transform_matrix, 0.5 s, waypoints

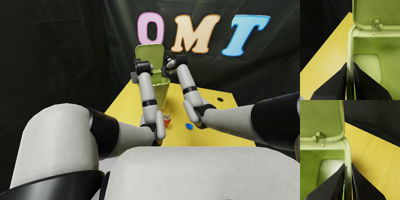R 704 -55 315, 70 17 -70, 23 -97 0, 13. L 628 134 316, 69 18 -70, 24 -97 -1, 13. Base. Camera 64 58 692, 70 0 -72, 0 -100 1
right matrix: 0.676 0.234 0.698 0.704 0.163 -0.972 0.169 -0.055 0.718 0.000 -0.696 0.315; gripper: 0.013
left matrix: 0.682 0.243 0.690 0.628 0.166 -0.970 0.177 0.134 0.713 -0.007 -0.702 0.316; gripper: 0.013
base: 0.000 0.000 0.000

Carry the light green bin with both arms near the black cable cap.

right matrix: 0.673 0.232 0.703 0.705 0.163 -0.973 0.164 -0.055 0.722 0.004 -0.692 0.319; gripper: 0.000
left matrix: 0.680 0.241 0.693 0.628 0.164 -0.970 0.178 0.133 0.715 -0.007 -0.699 0.318; gripper: 0.000
